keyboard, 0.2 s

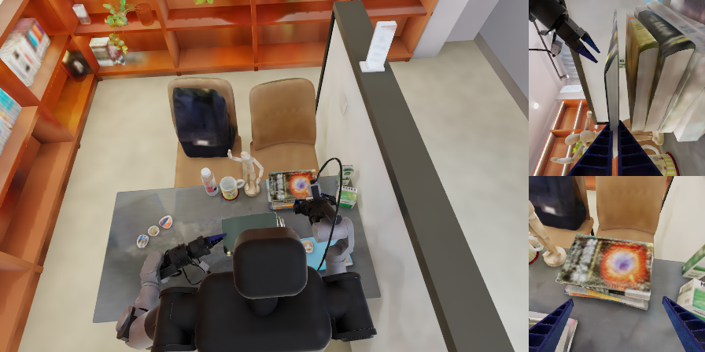R 167 1112 543, -18 60 78, 97 -2 24, 103. L -183 1186 404, 92 1 40, -1 100 0, 8. Camera 1336, -1 86 50, 100 2 0

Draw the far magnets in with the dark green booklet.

L> d5 f18 w2 x8
